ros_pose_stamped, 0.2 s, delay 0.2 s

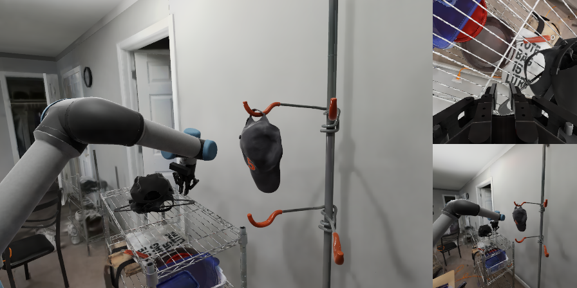R 656 460 118, -4 30 -95, -49 83 28, 18. Camera 133 -517 497, 59 79 -15, 80 -60 -4
pose: {position: {x: 0.6564, y: 0.4604, z: 0.1175}, orientation: {x: -0.252, y: 0.955, z: 0.154, w: 0.022}}
gripper: {position: 0.0183}

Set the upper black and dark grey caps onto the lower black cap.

pose: {position: {x: 0.6309, y: 0.5034, z: 0.0715}, orientation: {x: -0.163, y: 0.964, z: 0.203, w: -0.053}}
gripper: {position: 0.0180}
